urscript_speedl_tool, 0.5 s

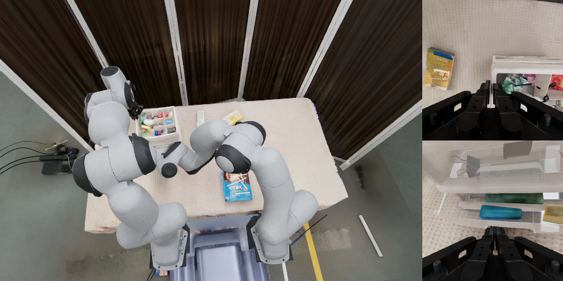R -304 1200 526, -32 81 49, 94 20 28, 1. L -416 985 682, -1 100 2, 98 1 18, 5. Camera 1226, -2 88 48, 100 2 0

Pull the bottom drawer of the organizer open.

speedl(in_tool([-0.030, 0.002, -0.022, 0.00, 0.00, 0.00]), a=5) # right
rq_move(254) # right
speedl(in_tool([0.000, -0.001, 0.000, 0.00, 0.00, 0.00]), a=5) # left
rq_move(255) # left
